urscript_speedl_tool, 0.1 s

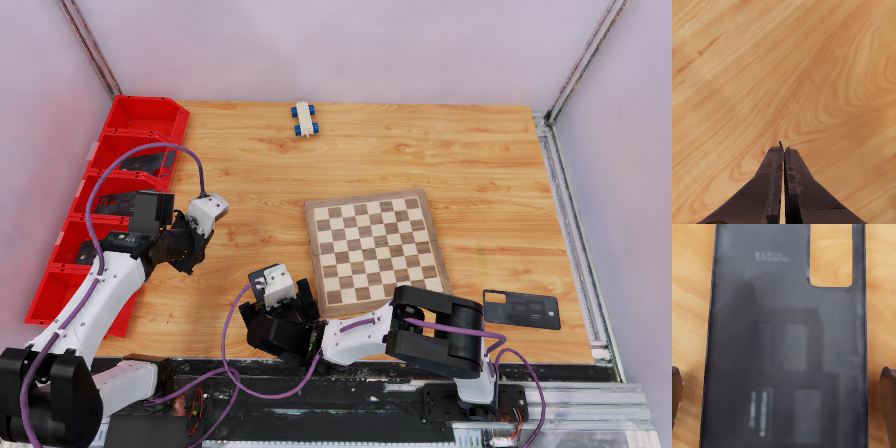R -114 970 343, -36 49 79, 91 1 41, 92. L -268 892 424, 32 82 48, 79 5 -61, 1. Camera 992, 1 87 49, 100 -1 0

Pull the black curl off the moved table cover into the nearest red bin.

speedl(in_tool([0.065, 0.020, -0.040, 0.07, 0.02, 0.05]), a=5) # right
rq_move(0) # right
speedl(in_tool([-0.045, -0.075, -0.059, 0.22, -0.04, -0.39]), a=5) # left
rq_move(255) # left
